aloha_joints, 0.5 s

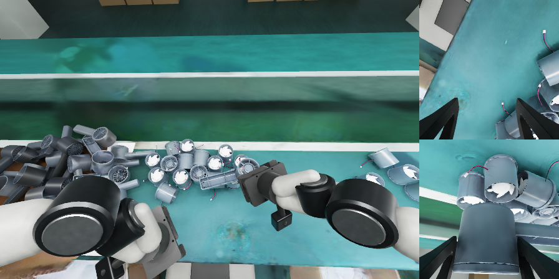R joints -59 65 -81 -122 -96 -25 -27, 398 -121 147, 50 24 -83, -44 90 0, 59. L joints -58 54 -76 -132 -84 -69 -39, 249 82 145, 5 -6 -100, 84 54 1, 56. Camera 259 -25 581, 50 4 -87, 2 -100 -3
[-1.013, 0.950, -1.318, -2.302, -1.465, -1.211, -0.682, 0.62, -1.037, 1.137, -1.412, -2.128, -1.675, -0.433, -0.472, 0.66]

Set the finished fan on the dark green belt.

[-1.054, 0.945, -1.361, -2.290, -1.489, -1.183, -0.643, 0.62, -0.965, 1.073, -1.233, -1.941, -1.621, -0.507, -0.434, 0.50]
